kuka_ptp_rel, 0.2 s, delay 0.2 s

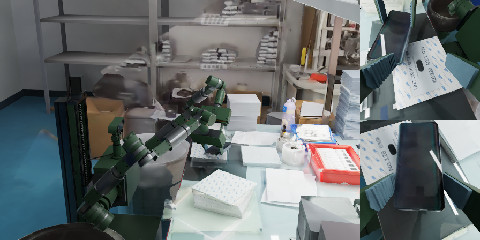R joints 49 82 -17 -59 142 74 -15, 567 -33 85, 26 50 -82, 91 -41 4, 75. L joints -39 76 -9 -52 -147 98 44, 542 106 107, -17 -65 -74, -97 26 -1, 86. Torso joints 155. Base. Camera 618 -1776 873, -11 93 -34, 99 12 0

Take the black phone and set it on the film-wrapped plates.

R: PTP_REL {A1 -1.16, A2 2.53, A3 1.77, A4 -0.61, A5 1.48, A6 -0.48, A7 -1.04}
R: GRIP(34.0)
L: GRIP(86.0)
SET_base({forward 0.0, left 0.0, turn_left 0.03})
